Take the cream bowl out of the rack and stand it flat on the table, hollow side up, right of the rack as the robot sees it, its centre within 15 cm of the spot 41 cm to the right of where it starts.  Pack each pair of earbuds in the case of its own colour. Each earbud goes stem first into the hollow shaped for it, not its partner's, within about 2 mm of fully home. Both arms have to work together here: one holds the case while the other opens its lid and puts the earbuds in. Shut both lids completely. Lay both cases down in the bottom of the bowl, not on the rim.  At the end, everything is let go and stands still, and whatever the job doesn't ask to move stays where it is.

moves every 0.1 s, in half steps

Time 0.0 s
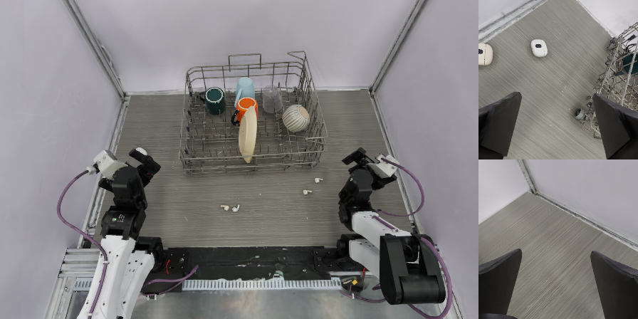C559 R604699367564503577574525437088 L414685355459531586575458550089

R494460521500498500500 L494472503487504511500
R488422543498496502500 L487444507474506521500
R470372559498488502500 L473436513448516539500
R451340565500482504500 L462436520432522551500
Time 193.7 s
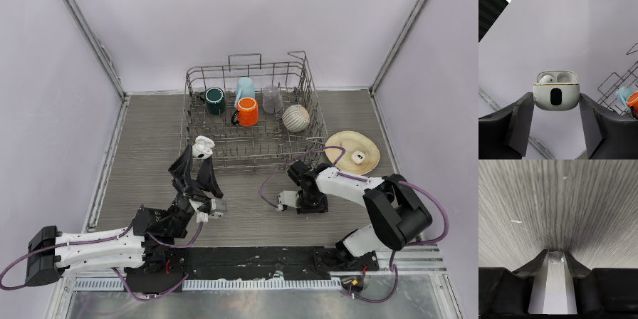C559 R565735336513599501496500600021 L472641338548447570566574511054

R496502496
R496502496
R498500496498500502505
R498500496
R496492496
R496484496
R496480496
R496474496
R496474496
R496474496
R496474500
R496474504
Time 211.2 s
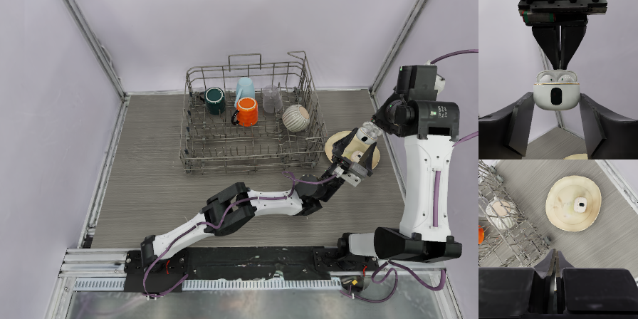C559 R591649366529569566578523442002 L581655358557435550579525443054

R488500483
R484494476
R483490470
R481490466
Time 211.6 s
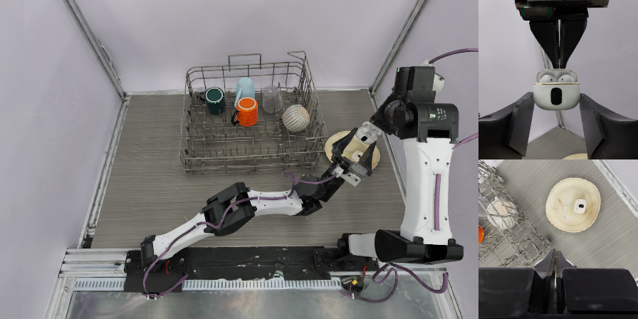C559 R589647365530568567579522443002 L581655358557435551579525444054

R482492462497502506500
R482494460495504506500 L502498496
R486494462498506504500
R492484463506510499519
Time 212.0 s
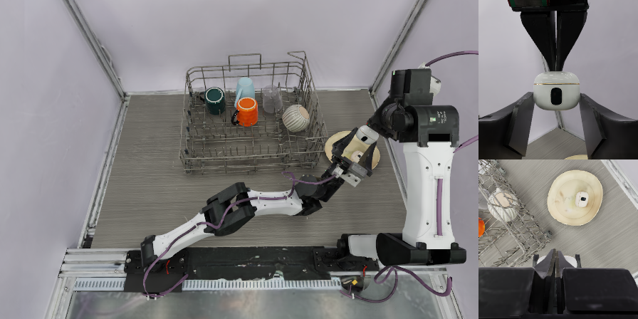C559 R586647362529569567580522444004 L581654358556434550579525443054

R488478457511510495519
R486482454523512486540 L504504502
R494496457530518477536 L502504504
R512504477535524473540 L502504502
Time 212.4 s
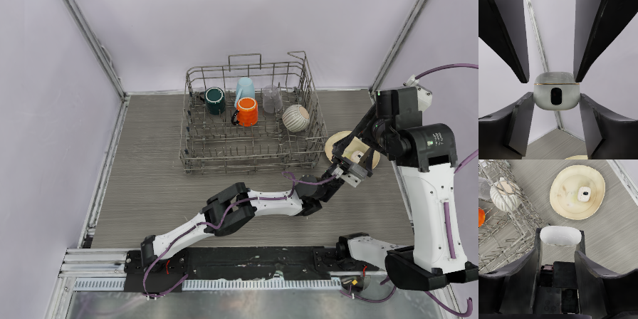C559 R579648353528564572584520449053 L581654358557434549578525443054

R526486505543530474522 L502504502
R534472524540532484512
R531466529531528489500
R529466527524524496500
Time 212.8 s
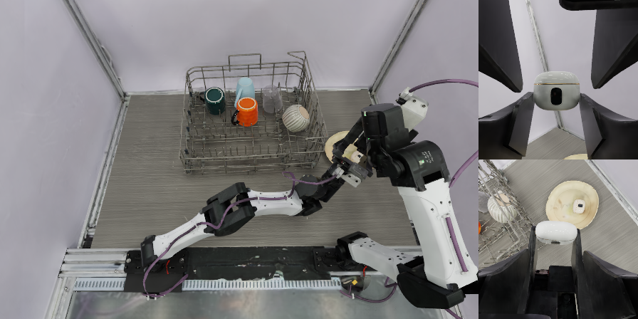C559 R580649352536554576583518447069 L582655358557435550578525443054

R524470521520520498500
R520476518516518498500
R520478516514516497500
R519482514512514497500
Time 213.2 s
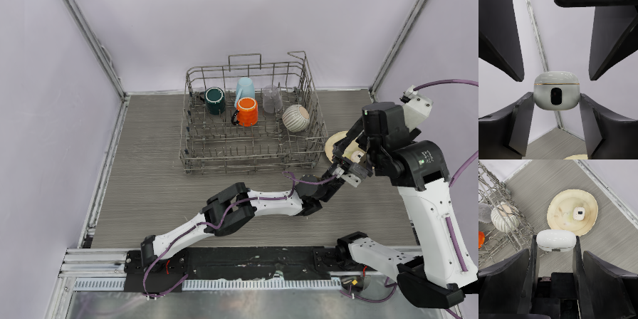C559 R581647354541549577580521444069 L582654358557435550578525443054

R513488509508510499500
R508494505504506498500
R504500500
R502504500
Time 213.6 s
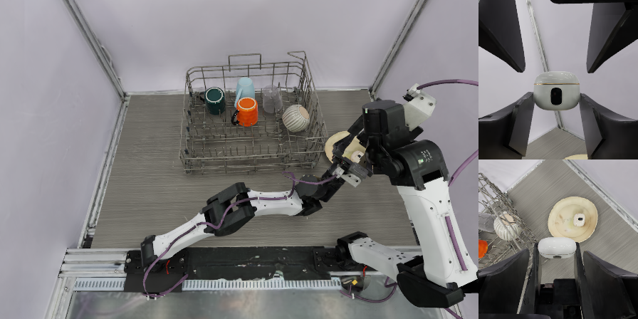C559 R583645355544546577578523442069 L582654358557435550578525443054

R500504498
R500504498
R500504498
R498504498
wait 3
R501512506
R505522513498496500500
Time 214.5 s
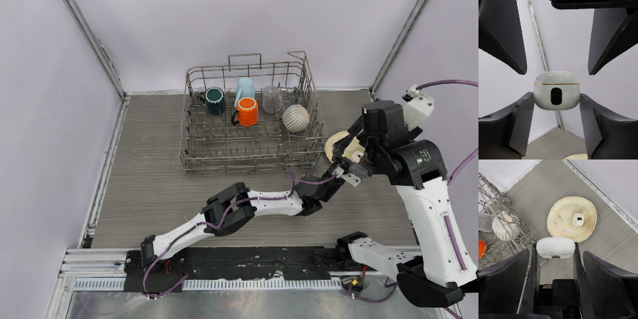C559 R583646355544546577578522442069 L582654358557435550578525443054

R506526521
R506516525502492502500
R500504524506492503500
R500500522506492503500
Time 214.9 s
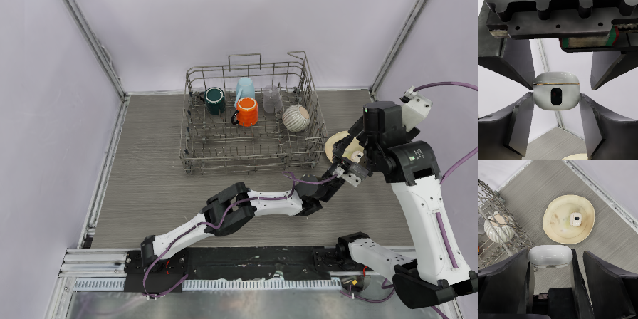C559 R585651358545548575578521440070 L582655358557435550578525443054

R494494516506492501500
R495492512506492501500
R493490507504492500500
R494492503504494500500
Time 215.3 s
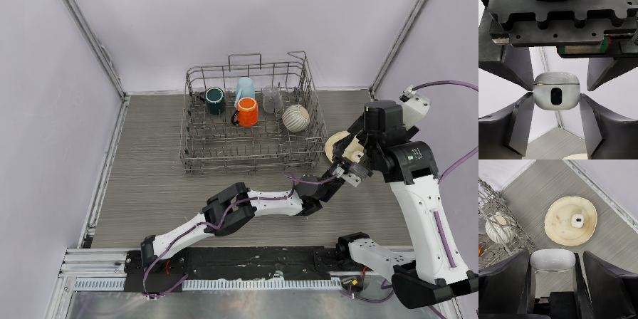C559 R585651360544548576578521441070 L582655358557435550578525443054

R494490503504494500495
R494490503504496500495
R496492502
R496494502
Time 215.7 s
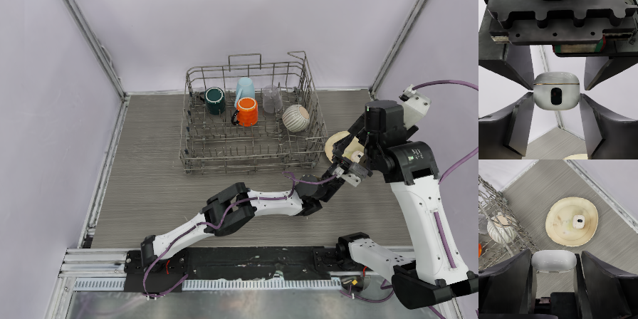C559 R585651360543547577579522443065 L582654358557435550578525443054

R496496500
hold
R498498500500498500485
R500500500500500500485
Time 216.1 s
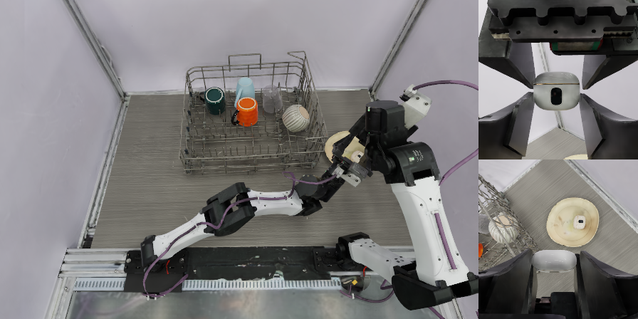C559 R585650360542546578579522443058 L581654358557435550578525443054

R500500500500500500489
hold
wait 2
R504500498500502500489
hold
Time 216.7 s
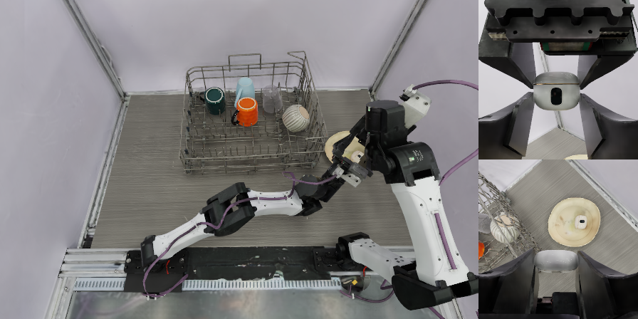C559 R585650360542546578579523444054 L582654358557435550578525443054

hold
hold
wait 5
L500502500500500500514
L500502500500500500508
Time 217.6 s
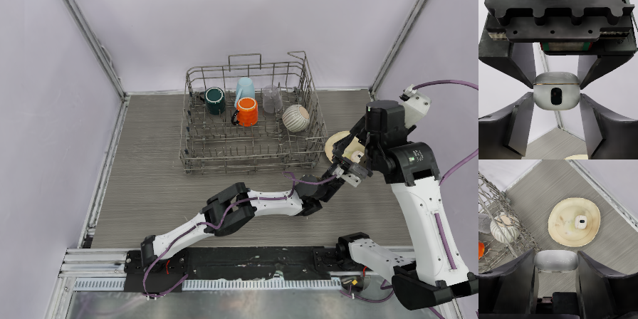C559 R585650360542546578579523444054 L581654358557435550578525443059

L500502500500500500506
hold
hold
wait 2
L496510496500500502509
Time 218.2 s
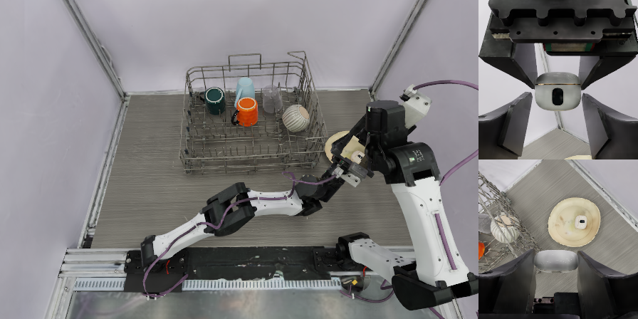C559 R585650360542546578579523444054 L581654358556434550579524443062

R500498500 L489518489500500502509
R504484496 L478534484497500506507
R507470495 L466550482493500511500
R524456504492496497490 L453536507478498522500
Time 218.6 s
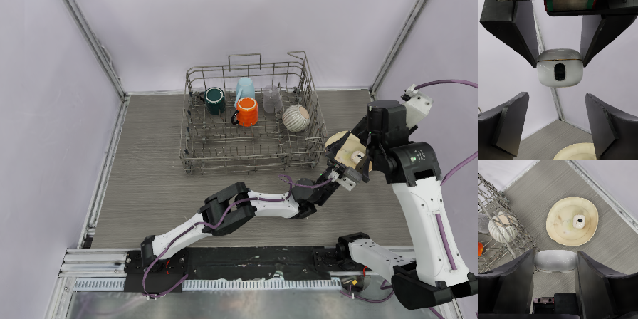C559 R586649359543547577579522443054 L579662357560439552578528443070

R537448516488492495490 L443512528463498528500
R549478551463476486490 L420482556447496531500
R548512579442458478490 L402472577432492533500
R536560606420436474490 L368494593424482533500
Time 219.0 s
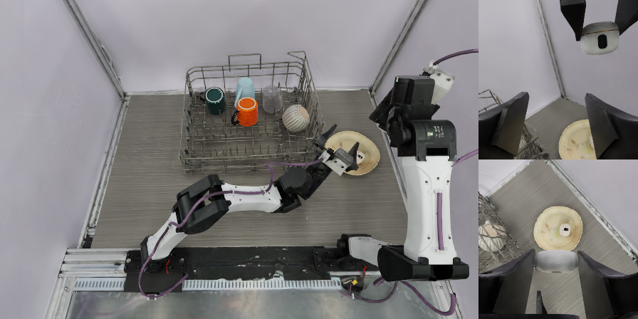C559 R597643366546554570581508441054 L566652362564457564576524440070

R522598621406422472490 L350536595418476536500
R504636617400410476490 L340586576418474538500
R498642604404404478490 L335618558418474540500
R491646586411404485490 L329632541424472537500
